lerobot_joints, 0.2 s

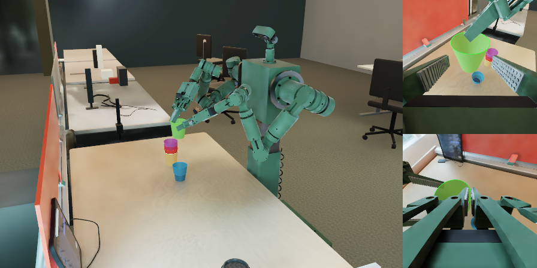R joints 159 -115 46 83 20 -100 -139, 531 20 351, 59 42 -70, 47 -87 -13, 5. L joints -116 -111 116 -127 -19 105 13, 496 82 331, 44 -72 -53, -85 -53 0, 83. Camera 983 1680 902, -32 -88 -34, -94 34 0
{"right_j1.pos": 158.9, "right_j2.pos": -115.4, "right_j3.pos": 45.8, "right_j4.pos": 82.8, "right_j5.pos": 19.6, "right_j6.pos": -100.4, "right_j7.pos": -138.7, "right_grip.pos": 6, "left_j1.pos": -116.3, "left_j2.pos": -110.6, "left_j3.pos": 116.1, "left_j4.pos": -127.0, "left_j5.pos": -19.4, "left_j6.pos": 105.2, "left_j7.pos": 13.5, "left_grip.pos": 98}

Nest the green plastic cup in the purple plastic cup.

{"right_j1.pos": 158.9, "right_j2.pos": -115.4, "right_j3.pos": 45.8, "right_j4.pos": 82.8, "right_j5.pos": 19.6, "right_j6.pos": -100.4, "right_j7.pos": -138.7, "right_grip.pos": 0, "left_j1.pos": -117.7, "left_j2.pos": -109.9, "left_j3.pos": 114.9, "left_j4.pos": -129.5, "left_j5.pos": -21.0, "left_j6.pos": 108.2, "left_j7.pos": 12.2, "left_grip.pos": 100}
